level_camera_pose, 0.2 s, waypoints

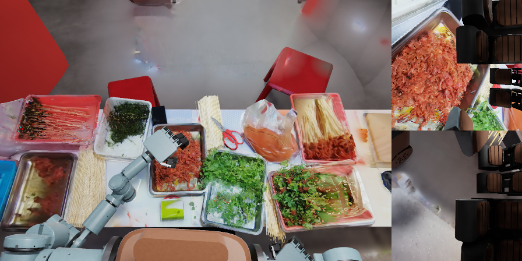R 395 1275 97, -4 99 15, -96 0 -27, 6, tips -72 -84 97, -68 -96 101, -45 -106 100, -14 -82 62, 6 -92 53. L -64 1080 447, 9 99 10, 44 -13 89, 38, tips -73 78 105, -76 125 112, -53 136 111, -12 82 61, 8 92 53. Camera 1273, 1 89 45, 100 -1 0
R599819274496599515404500473006t500500500i500500500m500500500r500500500l500500500 L484770362509599510544487589038t500500500i500500500m500500500r500500500l500500500

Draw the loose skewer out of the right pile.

R599819274496599515404500473000m506518482 L484770362509599510544487589040m500499500
